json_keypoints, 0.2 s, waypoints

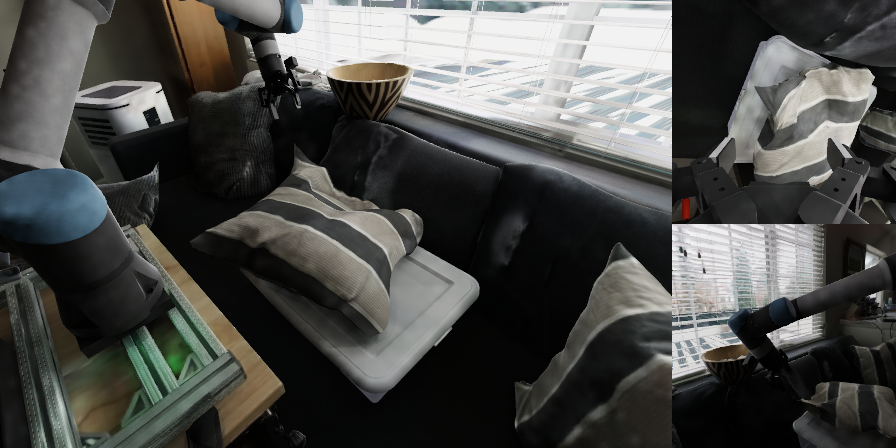R 598 292 452, -15 -53 -83, 42 -80 43, 81. Camera 37 -537 781, 52 59 -61, 72 -69 -5
{"arm": {"points": [616.3, 355.8, 552.1, 576.8, 332.1, 430.4, 618.8, 251.5, 474.2]}}

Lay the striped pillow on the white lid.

{"done": true}
